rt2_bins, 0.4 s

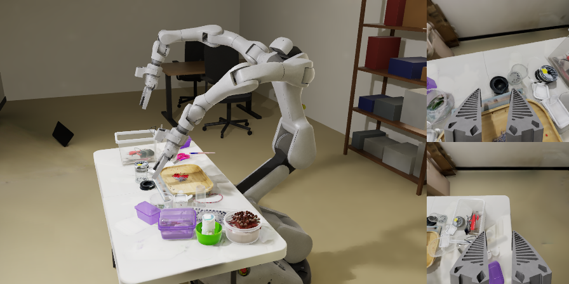R 592 -521 278, 35 0 -94, 0 -100 1, 71. L 640 -6 83, 52 -15 -84, -25 -97 2, 86. Camera 958 1691 856, -32 -88 -34, -94 34 0

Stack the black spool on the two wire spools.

0 128 128 128 128 128 128 101 135 123 115 128 121 112 73
